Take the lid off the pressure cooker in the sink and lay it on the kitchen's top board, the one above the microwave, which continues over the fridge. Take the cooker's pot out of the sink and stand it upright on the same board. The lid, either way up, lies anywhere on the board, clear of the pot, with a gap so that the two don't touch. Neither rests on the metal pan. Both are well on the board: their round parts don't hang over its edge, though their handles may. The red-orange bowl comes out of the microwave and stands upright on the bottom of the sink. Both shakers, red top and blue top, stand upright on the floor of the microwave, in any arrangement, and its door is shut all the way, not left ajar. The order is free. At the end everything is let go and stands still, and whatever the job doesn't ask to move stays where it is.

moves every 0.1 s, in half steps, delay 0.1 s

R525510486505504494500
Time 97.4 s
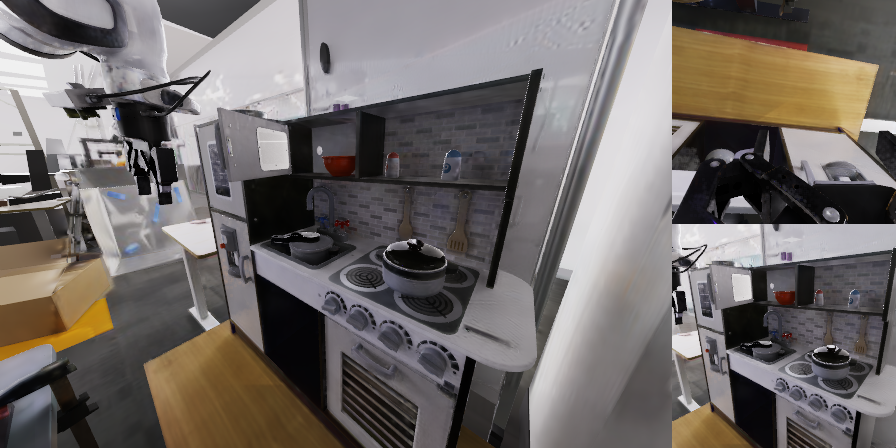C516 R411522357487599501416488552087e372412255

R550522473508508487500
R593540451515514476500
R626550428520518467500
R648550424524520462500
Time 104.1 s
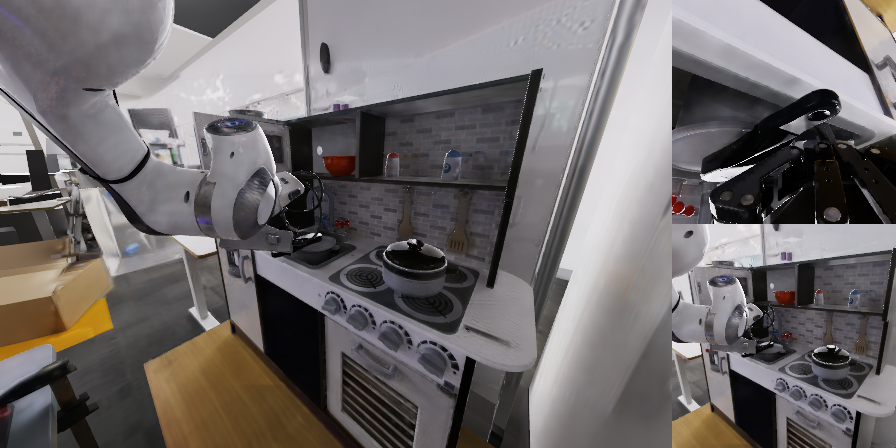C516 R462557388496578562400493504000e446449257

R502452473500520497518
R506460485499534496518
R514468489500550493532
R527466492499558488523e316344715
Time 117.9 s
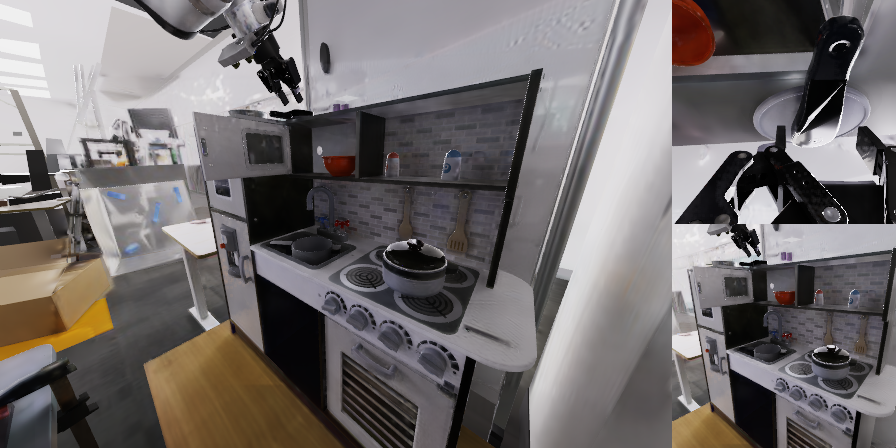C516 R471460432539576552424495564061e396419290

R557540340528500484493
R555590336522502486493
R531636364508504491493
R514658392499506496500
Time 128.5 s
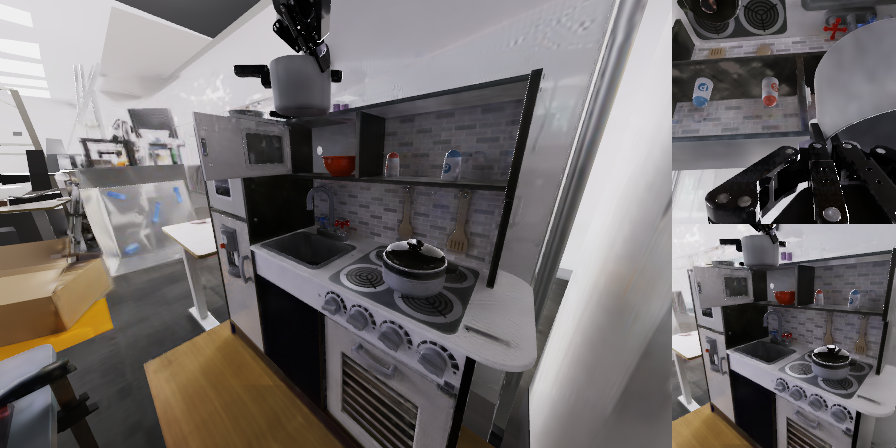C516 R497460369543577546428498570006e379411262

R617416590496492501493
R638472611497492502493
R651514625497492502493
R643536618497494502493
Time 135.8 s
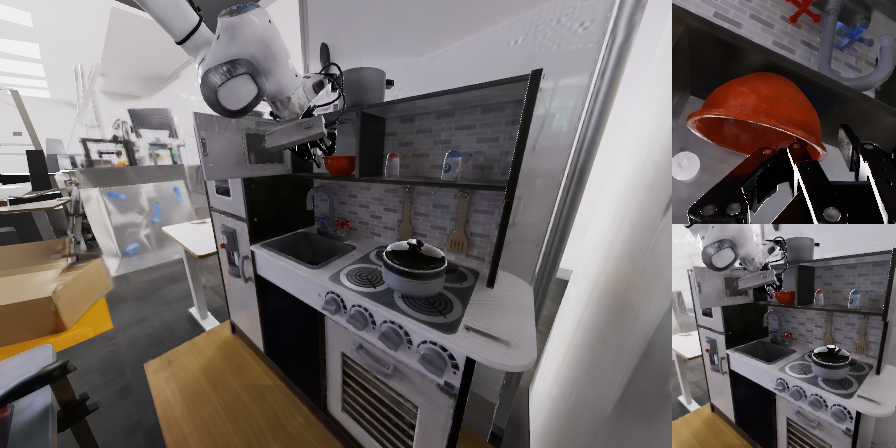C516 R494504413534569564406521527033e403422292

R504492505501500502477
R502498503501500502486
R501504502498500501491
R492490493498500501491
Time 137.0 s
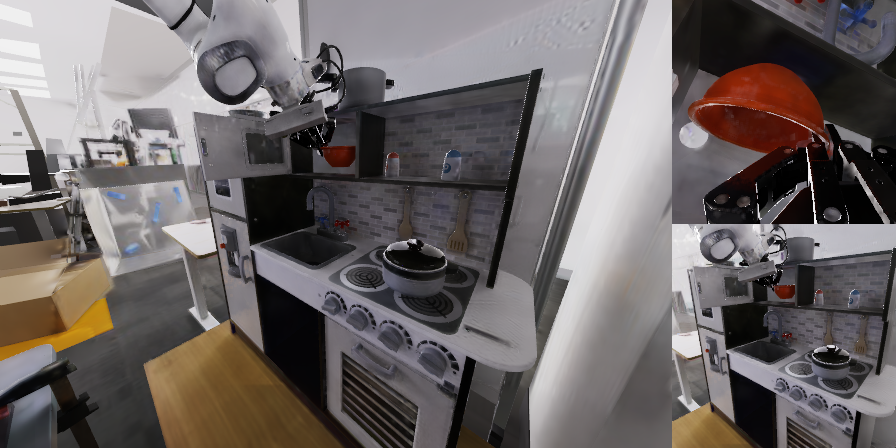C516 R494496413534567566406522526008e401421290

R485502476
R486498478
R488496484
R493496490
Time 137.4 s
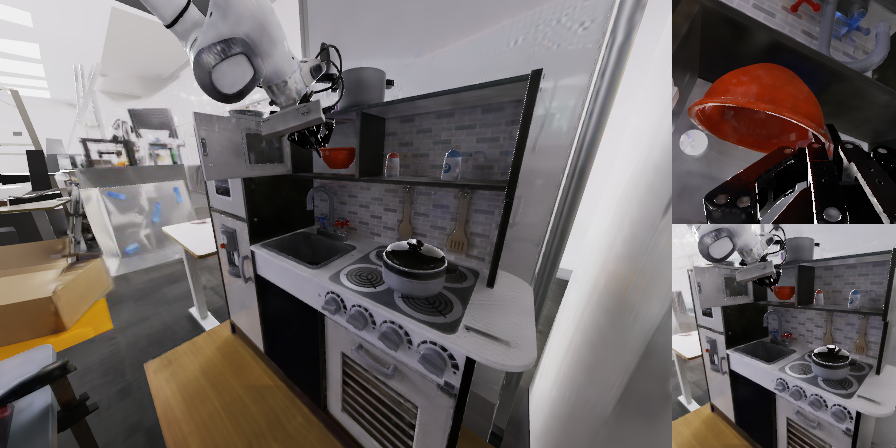C516 R493497411533568565406521527008e400420289

R496498498
hold
R500502507
R500502507
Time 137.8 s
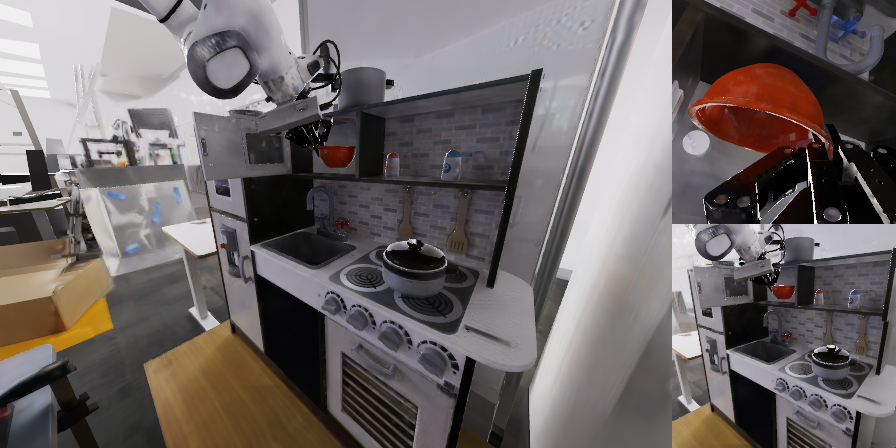C516 R492496409533568565406520527008e399419287

R502502506
R504502505
R505502504
R505502504
R505502504
R504502505
R504502505
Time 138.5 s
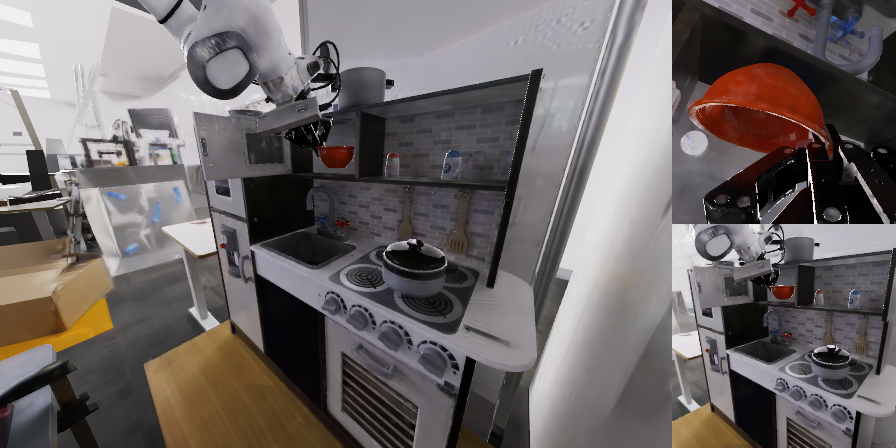C516 R492496410533569565406520527008e399419288

R504500505
R504498505
R504496505
R504496505
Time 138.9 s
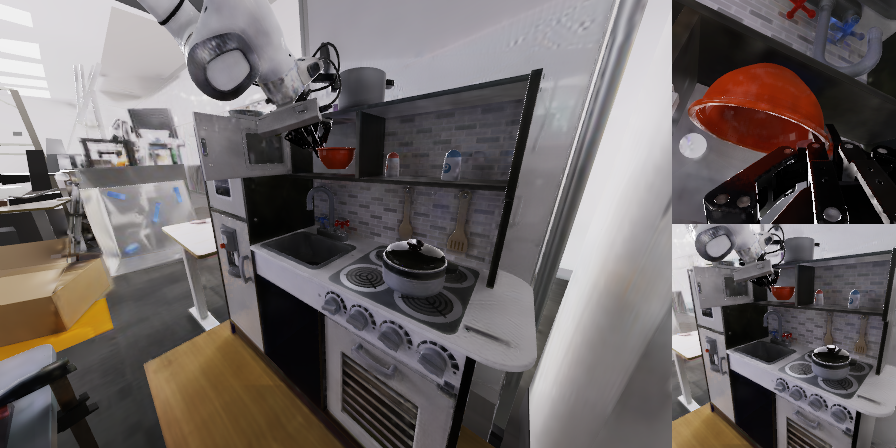C516 R492497410533569565406520526008e399419288

R504496505
R502498503
hold
hold
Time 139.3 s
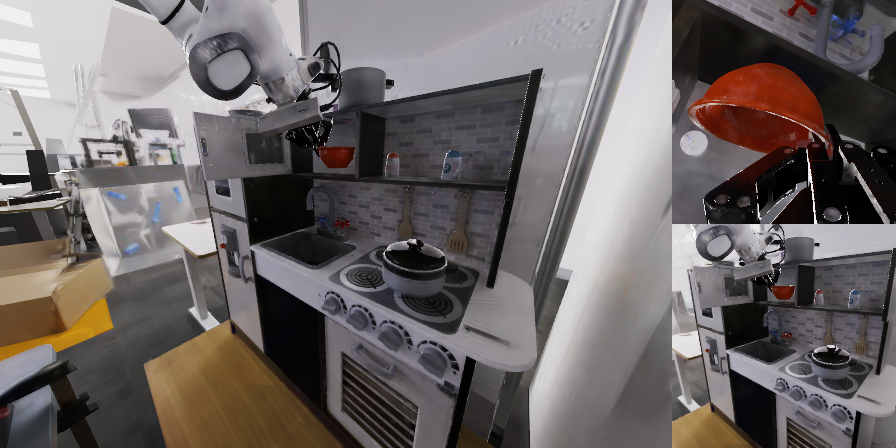C516 R492497410533569565406520527008e399419288

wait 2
R476484491500506500491
R452468479500512500491
R420460460497518500491
R418468451497516502491
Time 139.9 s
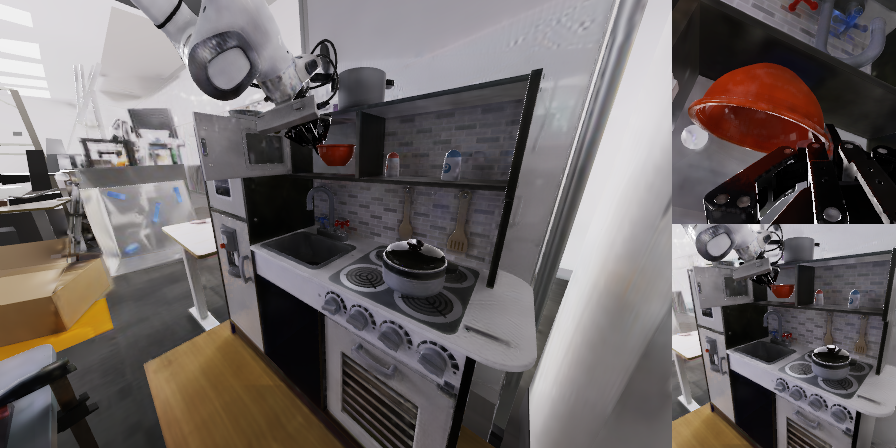C516 R491494411536568564407522529008e398419287

R409472435496518505491
R424482432496516505491
R438532417496518505491
R448580407496518505491
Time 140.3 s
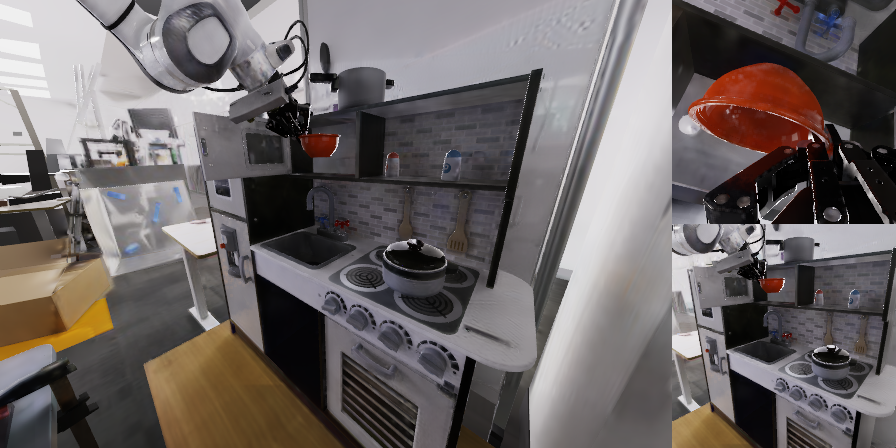C516 R480490408540569560409522535008e392415282

R465634409496514505491
R478668417496512505491
R492666439496508508491
R498634461496508508491
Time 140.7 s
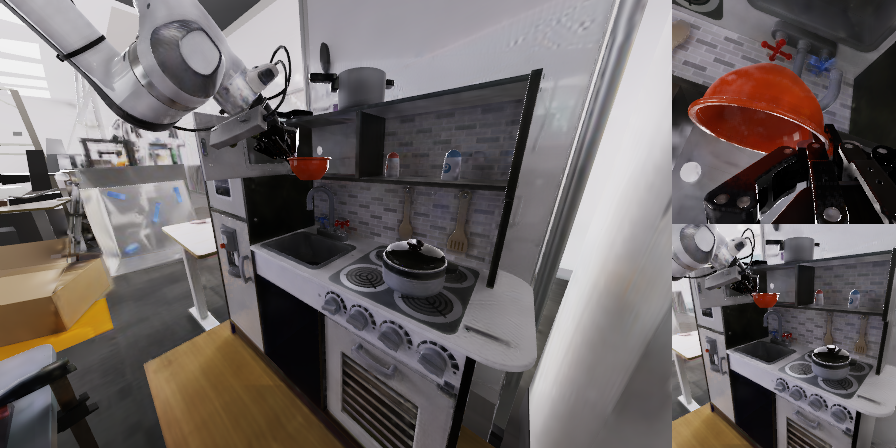C516 R476507398543570556411523540008e392415280

R499636486495506506491
R500646510490506507491
R505666524486504508491
R516678538483504508491
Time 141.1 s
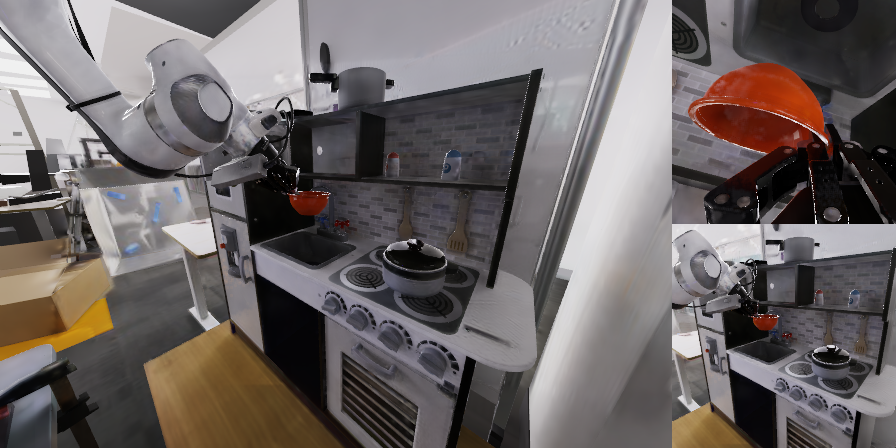C516 R475525395542573554411521541008e395419290

R526680551483504508491
R527660552488504507491
R526640548490504507491
R525612534495504504491
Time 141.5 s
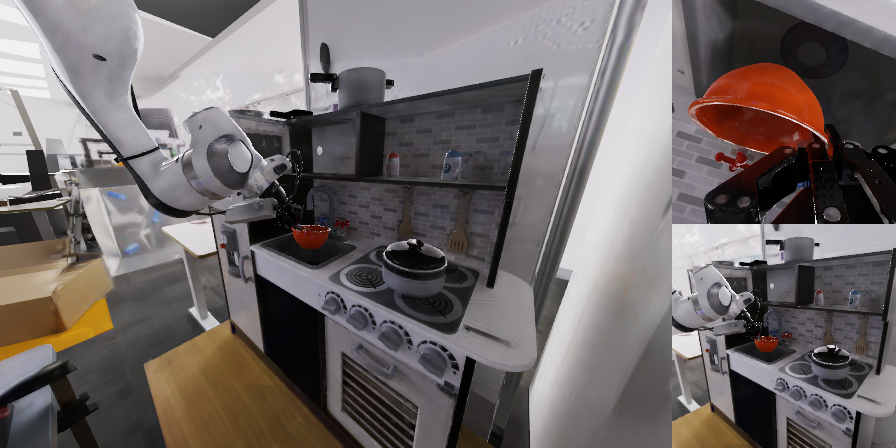C516 R475553401539580545410522538008e400431309

R524590522498506504491
R522572513501506502491
R516564508502506503491
R514542505
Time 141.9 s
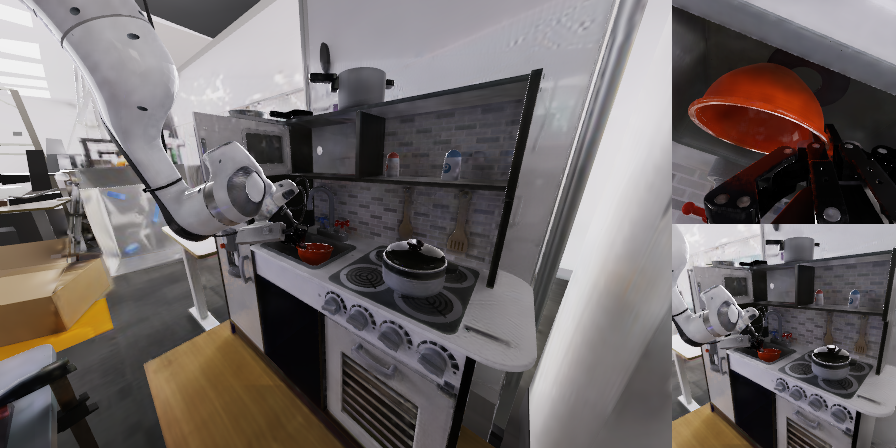C516 R476567404538582543410522538008e404440317

R511524502
R512508499
R509502496
R510502493500506503527
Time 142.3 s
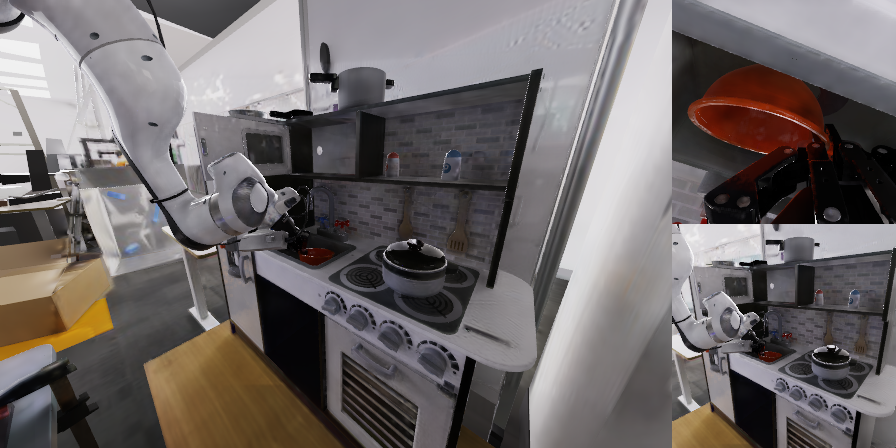C516 R477572405538581544410522538008e405445321

R508502491500506503527
R507502492500504503526
R502502493498502501517
R501502494498502501508
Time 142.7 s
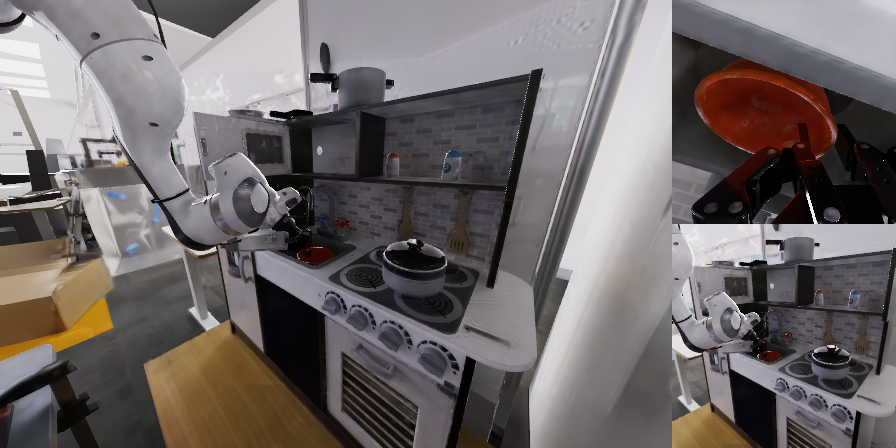C516 R478572405538581544410521539028e405445321

hold
hold
hold
hold
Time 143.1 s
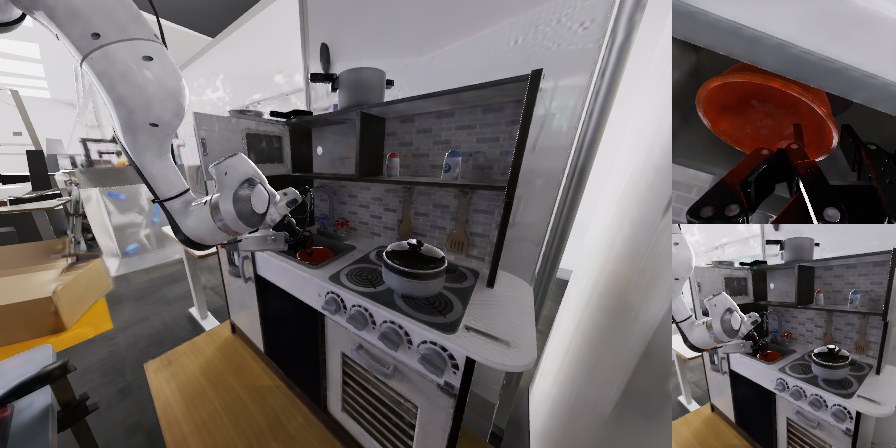C516 R478572405538582544411521540036e405445320

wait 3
R489474488
R476450475
R474418455
R471394434497502502500
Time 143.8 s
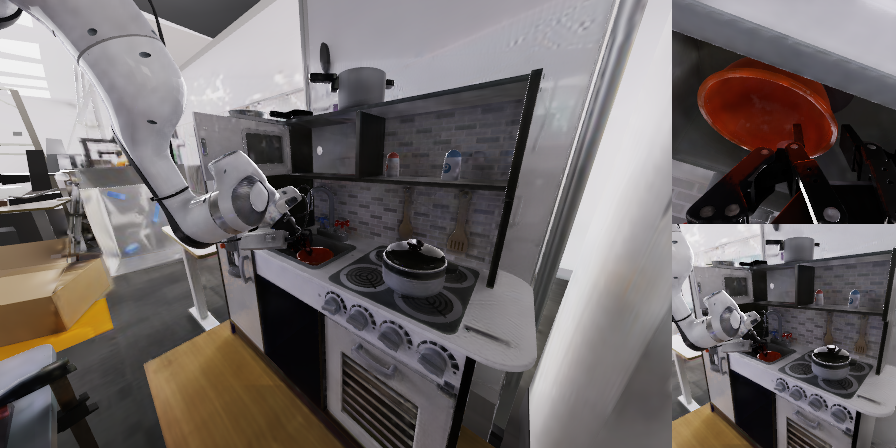C516 R478570404538581544411520540036e405443319

R502374416492508506500
R534362402488512507500
R564354395489512508500
R583352393489512508500
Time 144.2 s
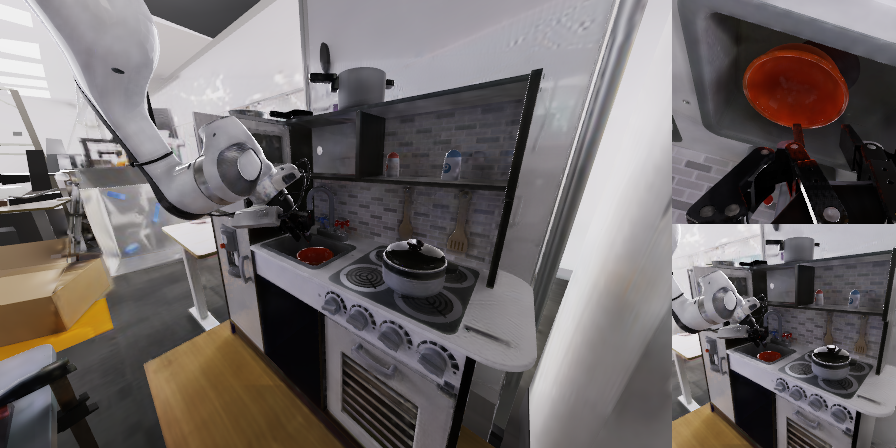C516 R479557398538583540413518545036e404432309

R589362396493510508500
R590374403496508508500
R591388412504504505506
R599396421510500503506
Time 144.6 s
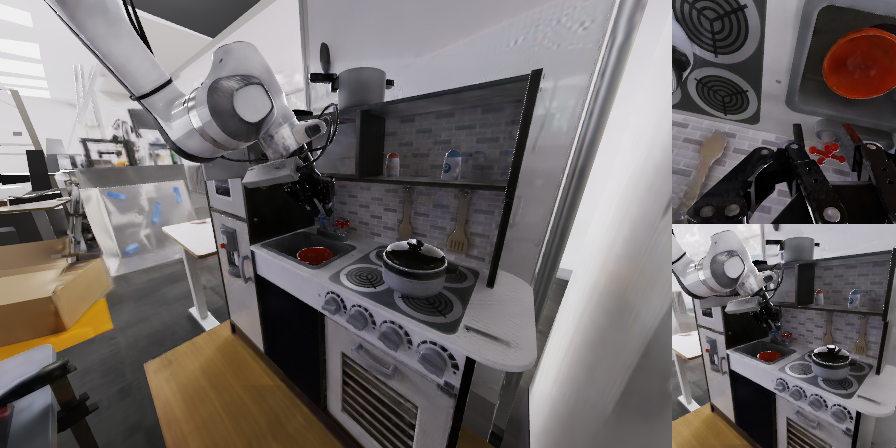C516 R494534384538586534417516553036e406422288

R612402426516498501506
R622404429519498498500
R630406430524496495500
R634408435527496492500
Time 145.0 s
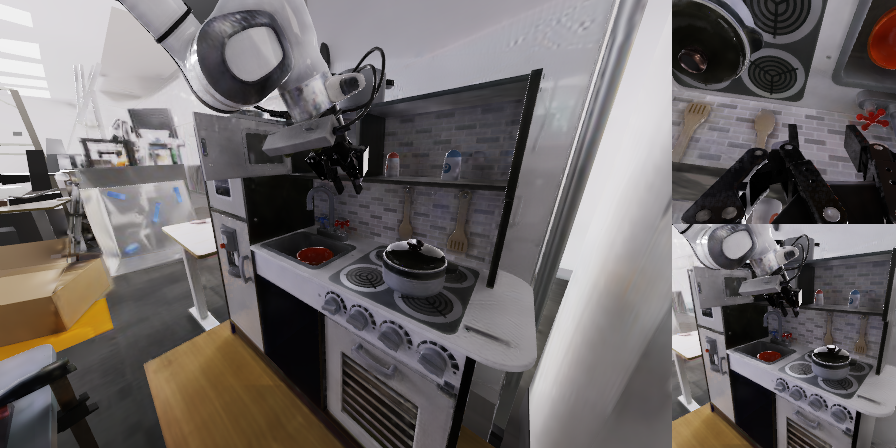C516 R513516370537584541418509556043e406419278

R639412439530496490505
R645416444532496486505
R653424451535494484500
R661434455537494482500
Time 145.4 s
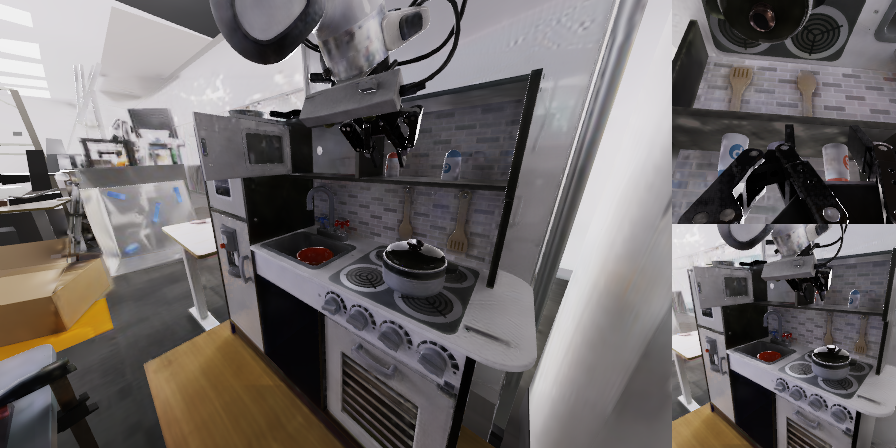C516 R529503361540576551418504557048e408419274

R644450465534496485500
R625464474529498486500
R586482488519498488500
R553494498510498493500
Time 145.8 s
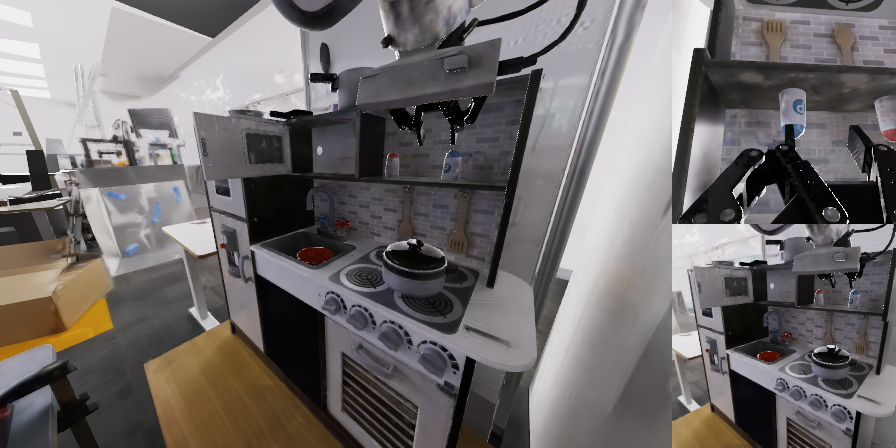C516 R549493353544562565418500557048e418423269

R530502503504498495500
R518504501
R515506496
R517508492
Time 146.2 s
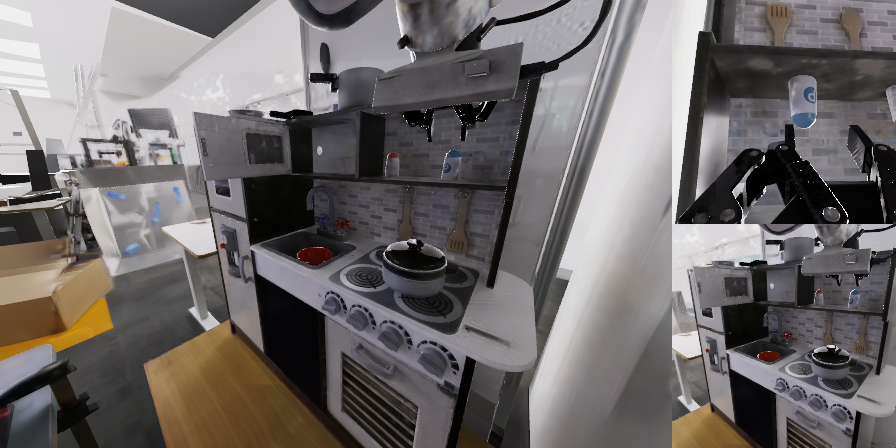C516 R552491354544559567417499556048e421424268

R516508491
R514508492
R510506493
R506502495
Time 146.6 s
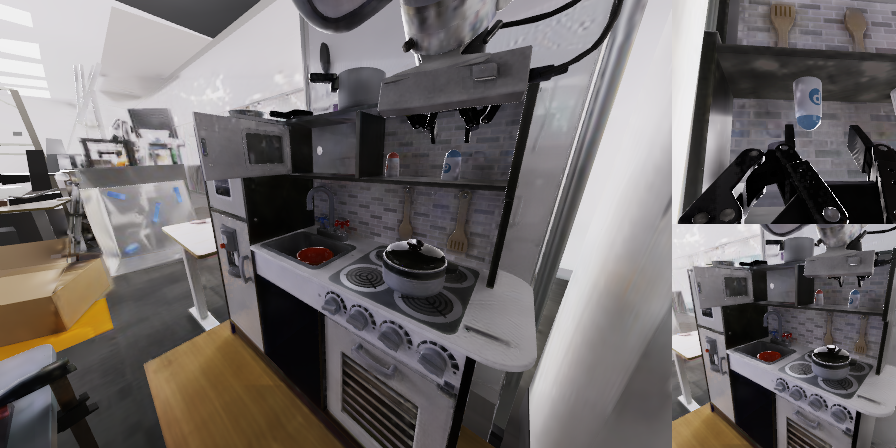C516 R554492354544559567417500555048e422425267

hold
hold
hold
hold
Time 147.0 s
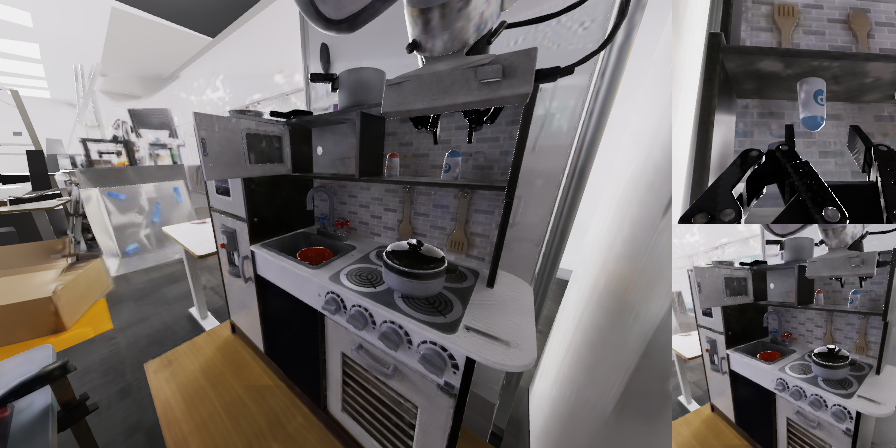C516 R555492353545559567417500556048e423426267

hold
hold
R496500501
R496500501
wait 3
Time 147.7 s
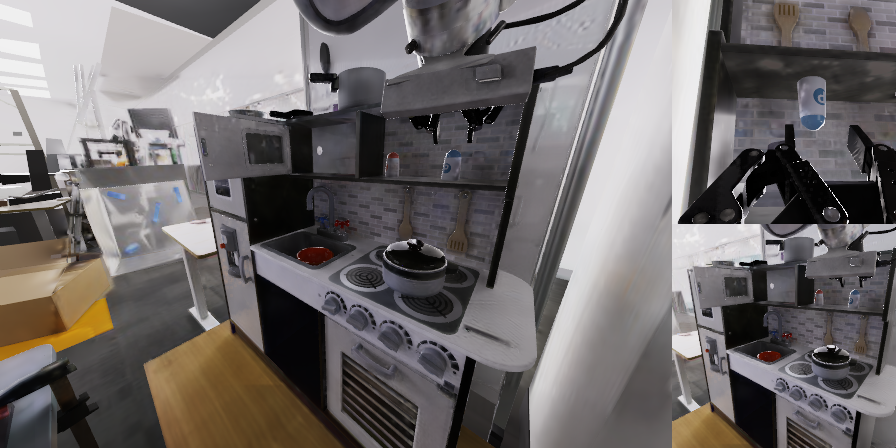C516 R555492353545559567417500556048e423426268

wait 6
R508516517
R518530534
R534548555
R547560570
R556558568
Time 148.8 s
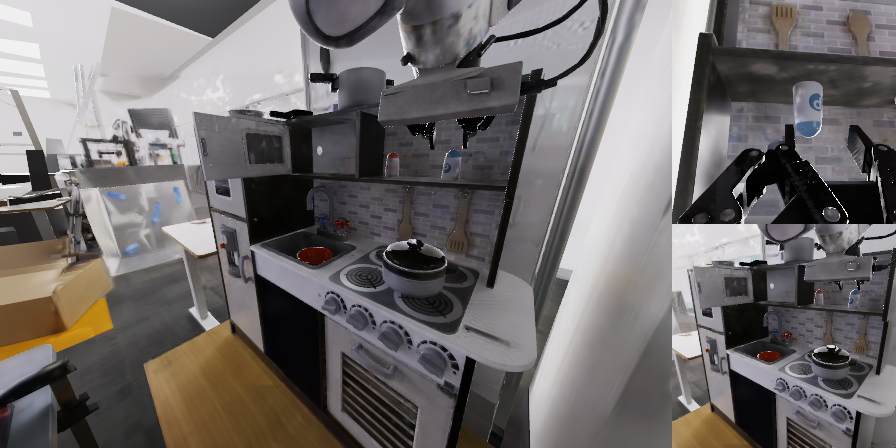C516 R555495357545560566417501555048e425427269

R557550560
R555538546
R552530539
R543518528
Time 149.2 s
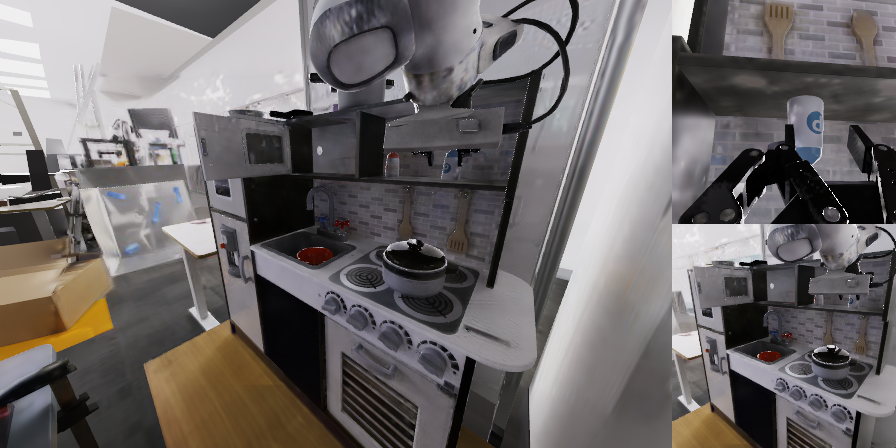C516 R558503365545560566417501555048e431433273

R536510518
R530506513
R524504509
R522504509504502502460
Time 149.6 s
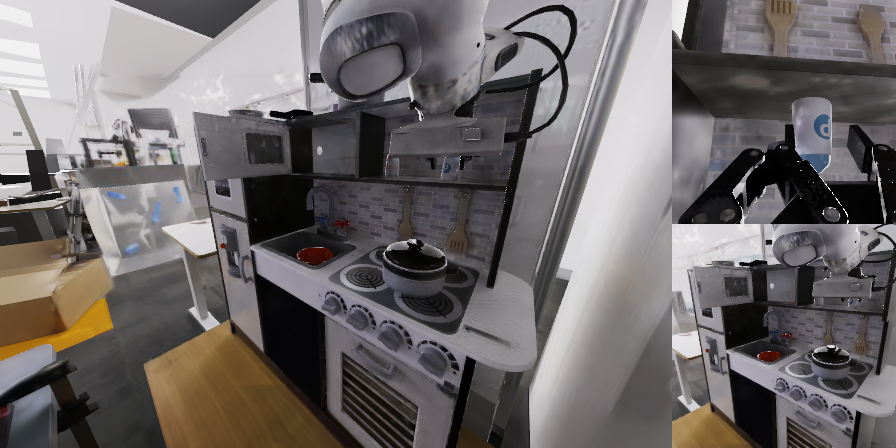C516 R561504367545559567417501555048e434436274

R520506507504502502460
R518506507502502503460
R512506506501502502465
R496488491501500502469
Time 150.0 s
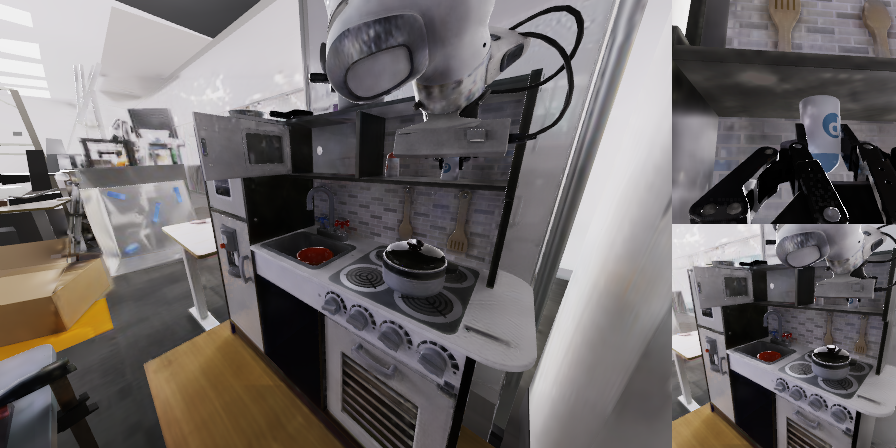C516 R563504367546559567417500556031e435437274

R480470473500500500469
R478470471500500500469
R476472475
R471482482
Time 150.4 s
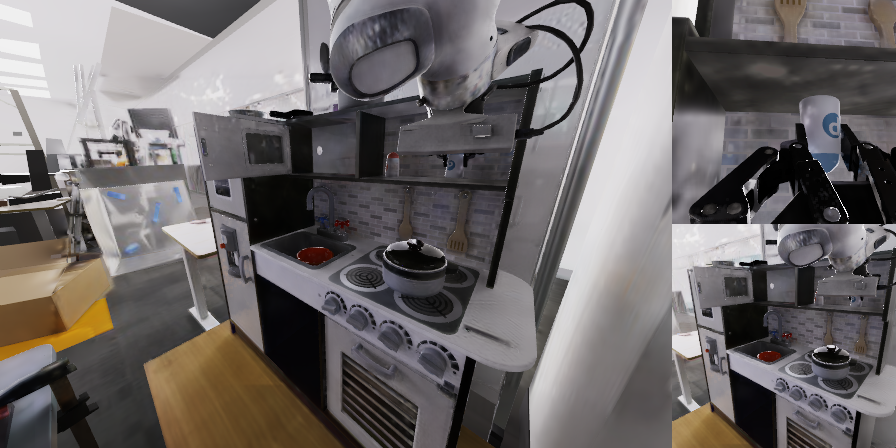C516 R565502366547558567418501557031e435437274

R469490488
R469494488
R470496487
R473496488
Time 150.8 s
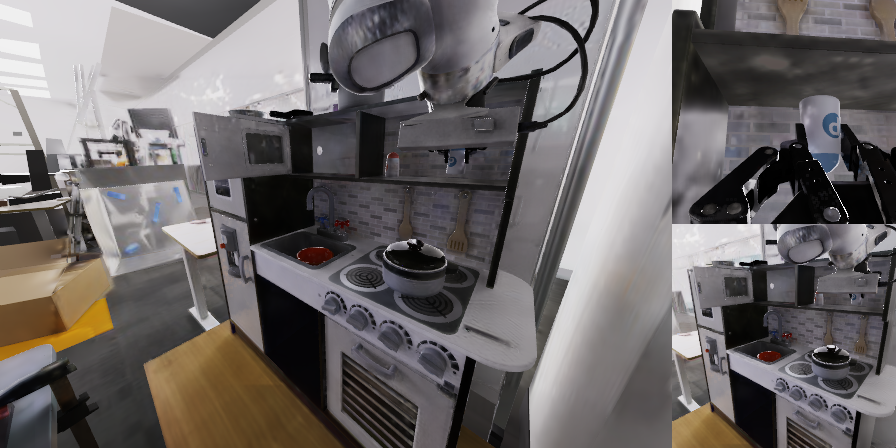C516 R564501365547558567418501557031e435436274

R477500490
R484502495
R492504499
R498504501
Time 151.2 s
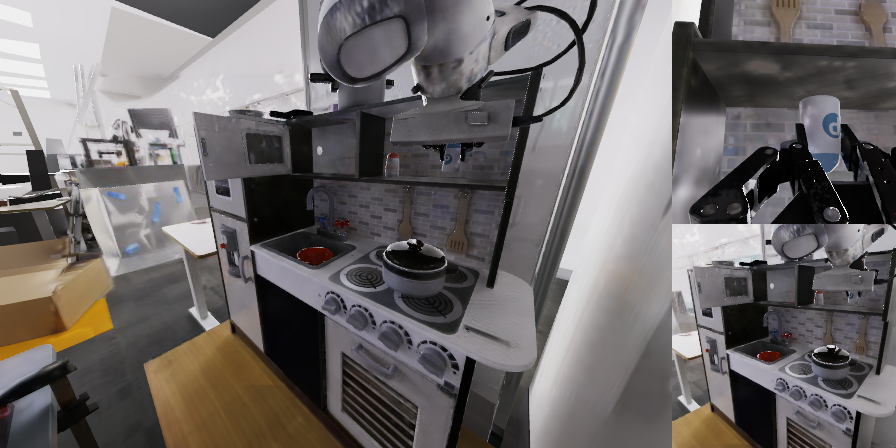C516 R561500364546559566418500557031e432433272

R502504503
R505502504
R507500502
R507500502
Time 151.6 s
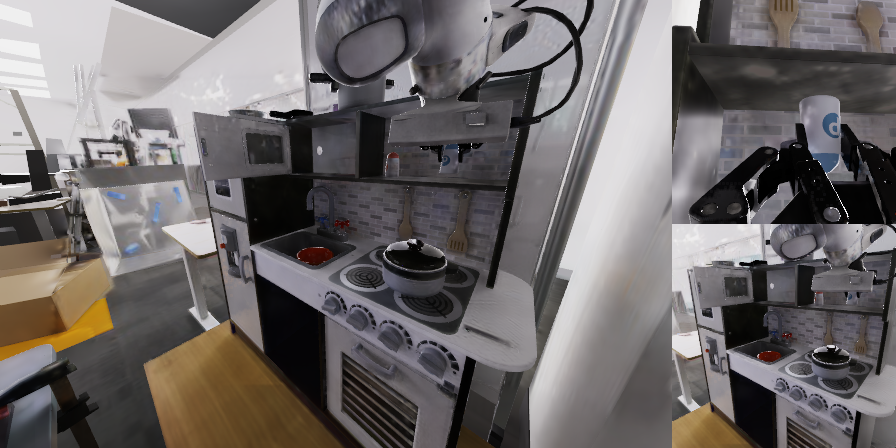C516 R560500364546559566417500556031e431433272

R507500502
R478492504501498502490
R449486508500496503490
R399474508495492504490
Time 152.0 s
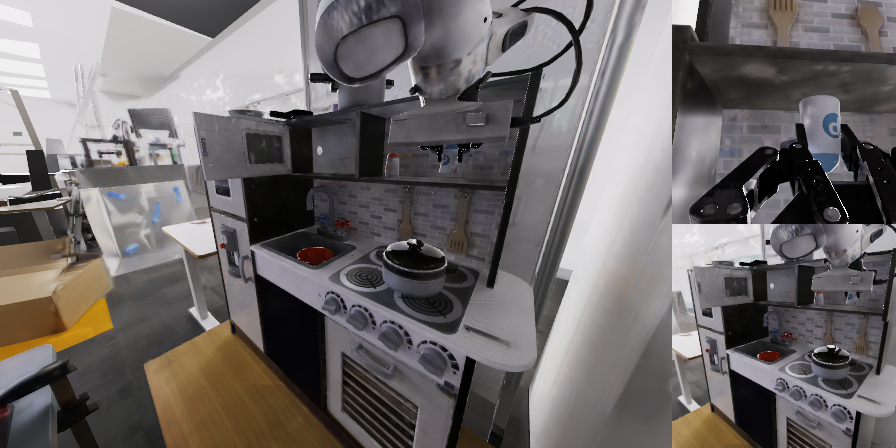C516 R559500364545559567417500556031e430432272

R356464505491490504490
R326458505488490507490
R310458503483490508490
R307468512480492507490
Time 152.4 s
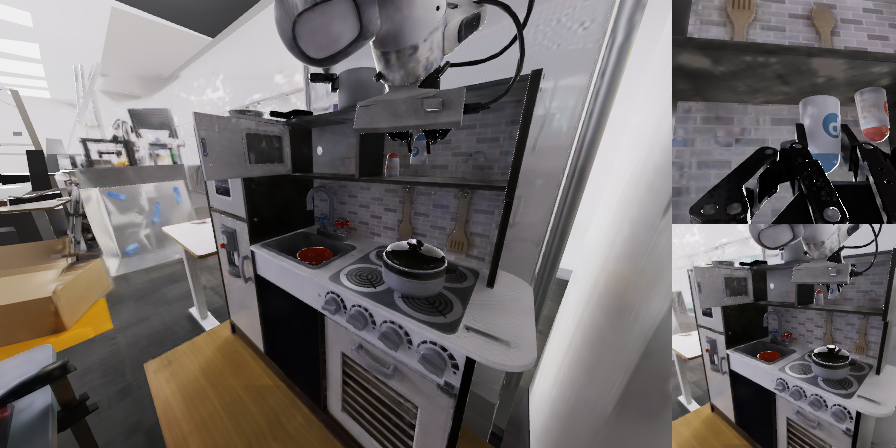C516 R543495369539560569414498550031e421425271

R311478521479494508490
R324488542478498511490
R336496561477500512490
R354504582477500510490
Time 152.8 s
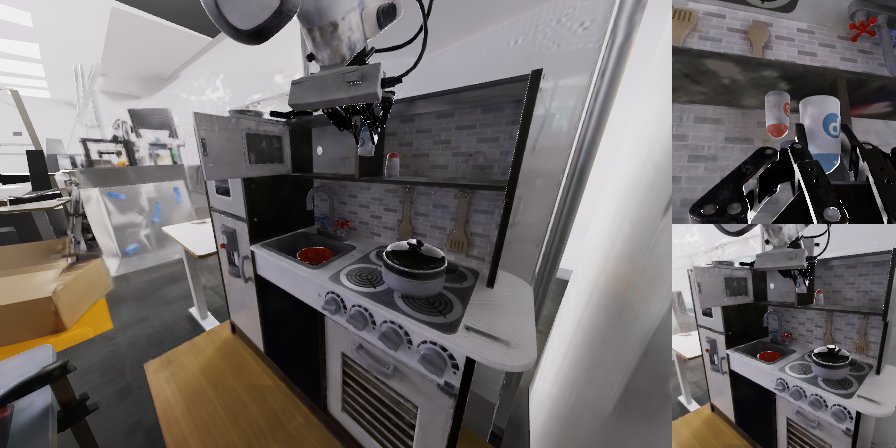C516 R516491377532568566410500544031e403417273

R369510598479498508490
R392518616488496504490
R411522629498494501490
R442532643516490495490
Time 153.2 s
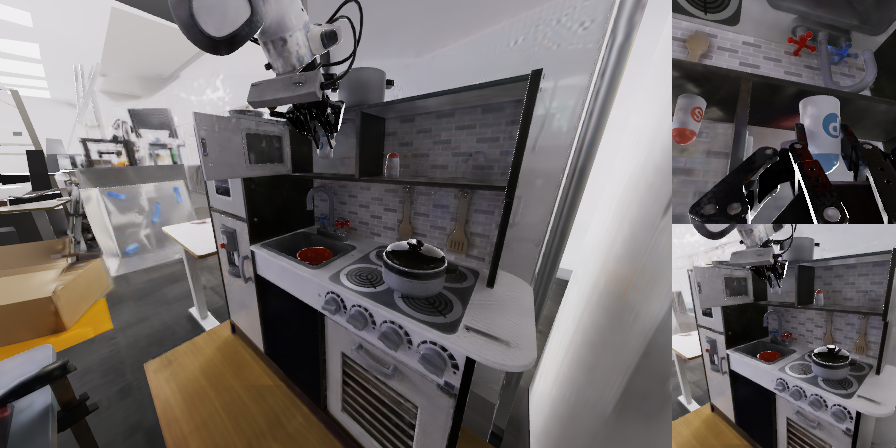C516 R494493392526575560408501539031e397415276

R466540655528486491490
R490542647534486492490
R507540637536486491490
R524528609528490494490
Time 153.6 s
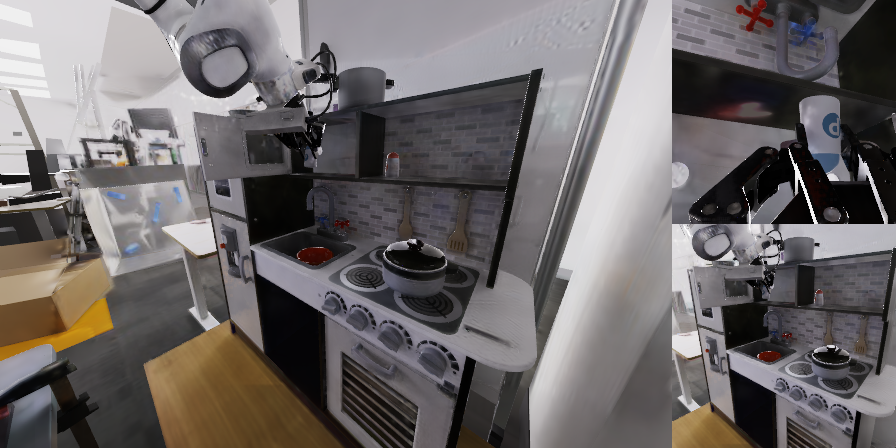C516 R484498409524570567405501532031e404418280

R535518586522496496490
R539508568516500498490
R534504562512502496490
R523502550508502497490
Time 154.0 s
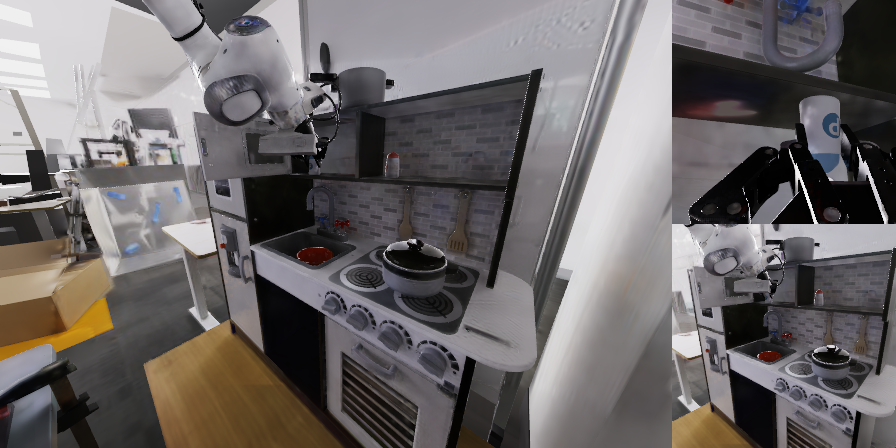C516 R486504422521563575404499527031e418426284

R518502537505502496490
R514502525
R513502518
R514502515502502496519
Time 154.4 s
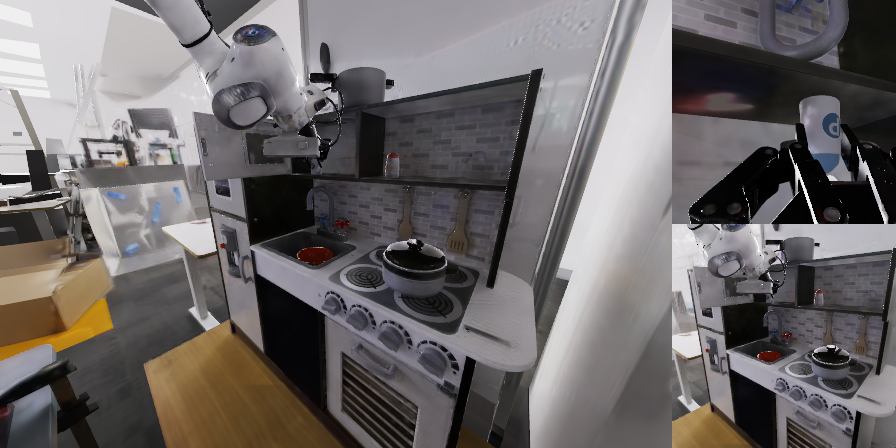C516 R487504425521561576404499527031e420428286

R514500515502502496519
R512500513503502498519
R508500511503502500512
R505496506
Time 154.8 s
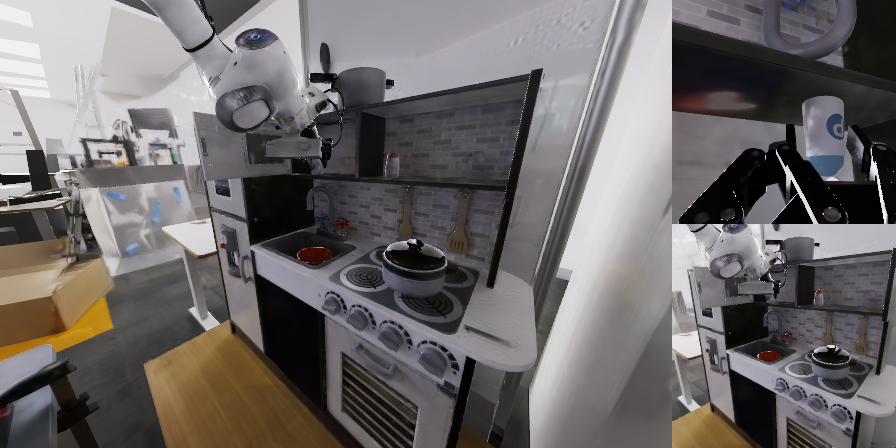C516 R488505426521561576404500527048e421429288

R502494503
R500492500
R499494498
R498498497
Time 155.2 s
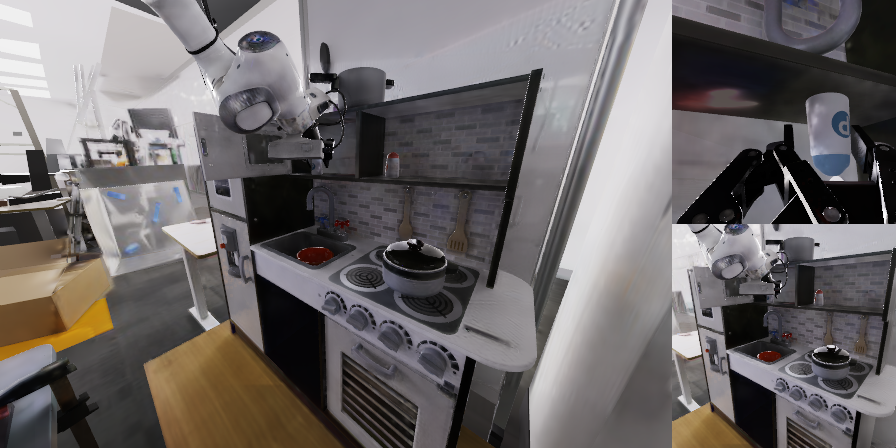C516 R489505427522560577404500527050e422430288

R496500495
R496500495
R496500495
R496500495
R496500495
R496500495
R496500495
R496500495
R496500495
R496500495
R496500495
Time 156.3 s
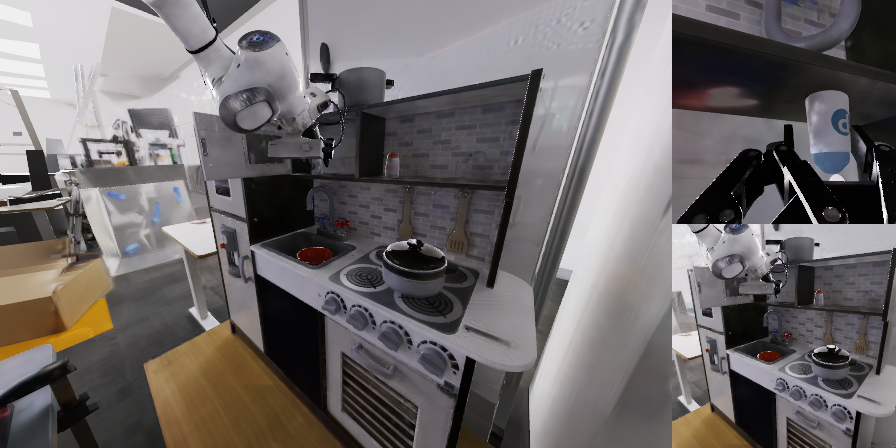C516 R489505427522560577404499528050e422430288

hold
hold
hold
hold
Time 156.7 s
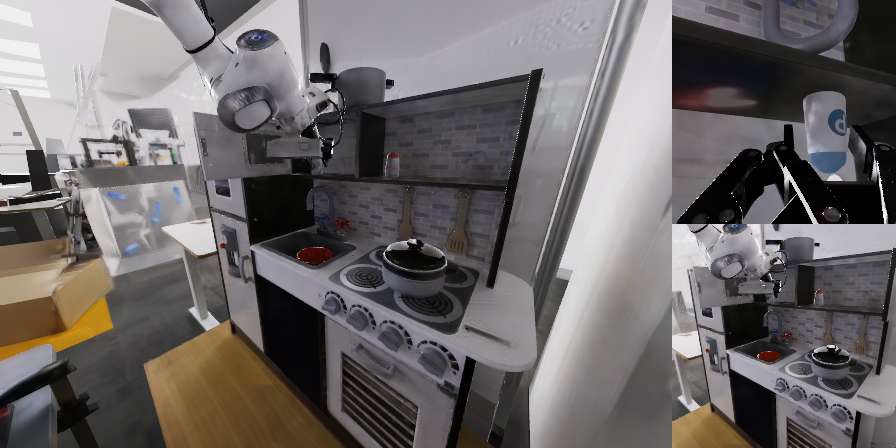C516 R488505427522560577404500528050e421430288

hold
hold
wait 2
R493484480
R487468460
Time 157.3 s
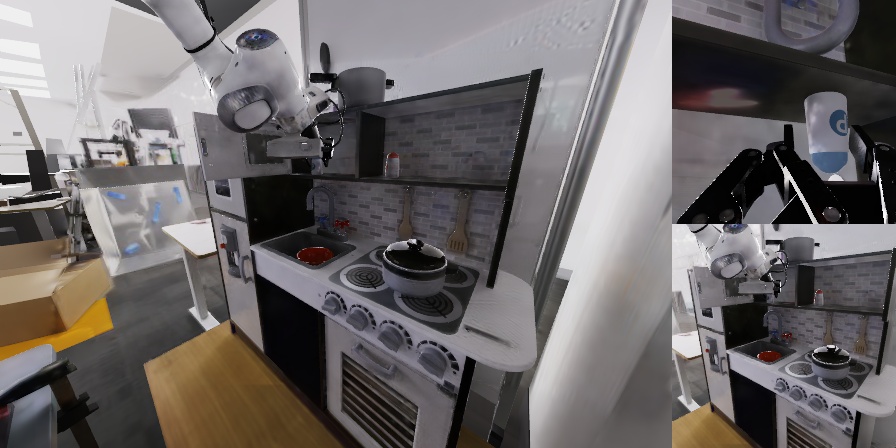C516 R489505427522560577404500528050e421430288

R488452424492506499500
R489442396484512499500
R495442366473520500500
R498440347466528501500
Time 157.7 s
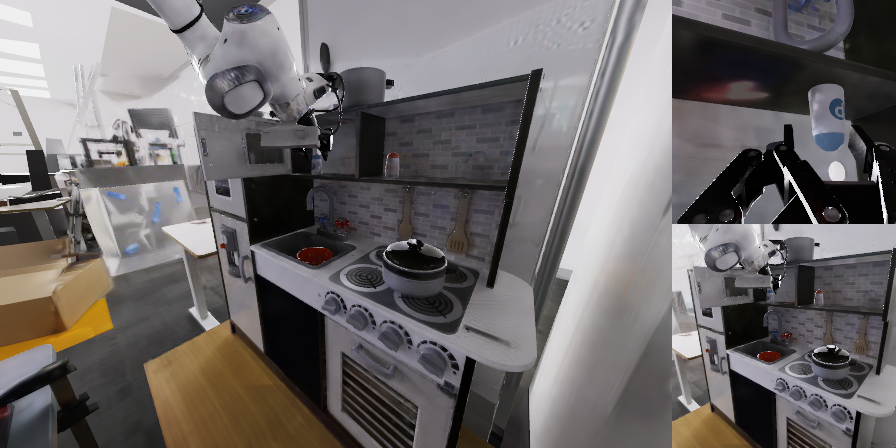C516 R488499418523562575405500530050e415424282

R521444332471526502500
R539446326478522501500
R571460342497510500500
R596476361510498497500
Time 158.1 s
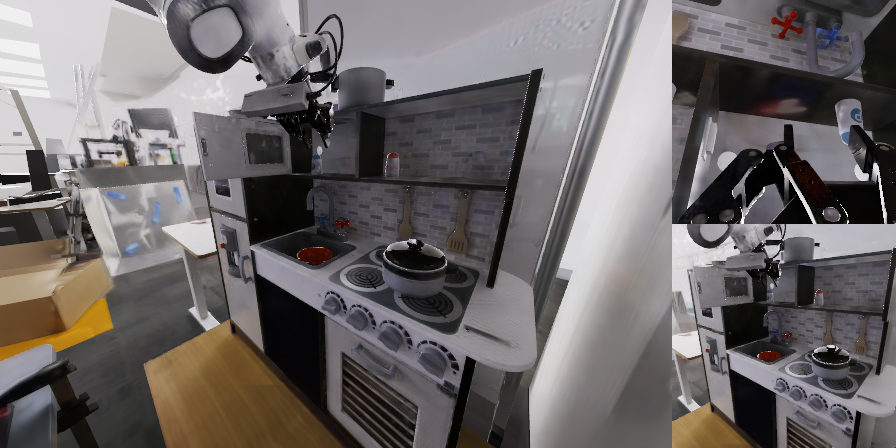C516 R492491395530572563409502542050e397415277

R623496398521488492500
R644510432529484488500
R656518465532480486500
R668518491536480485500
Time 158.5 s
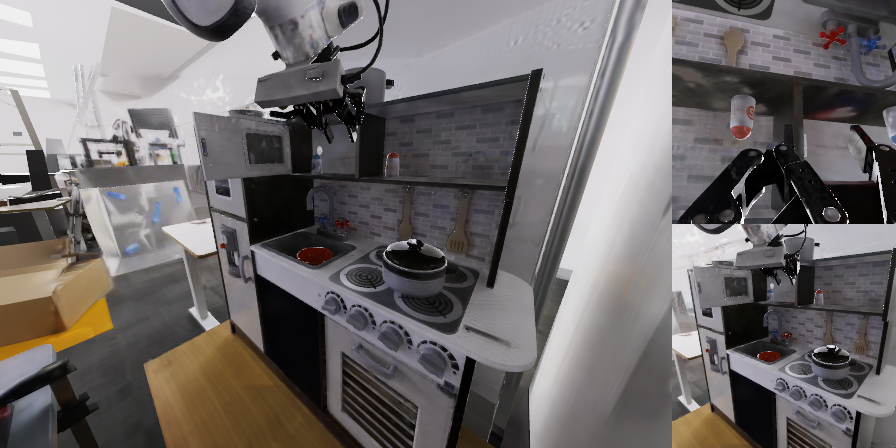C516 R506490377532567567409500542050e393414273

R653516508533482488500
R634512515530484487500
R592504523522488489500
R559494528516490491500
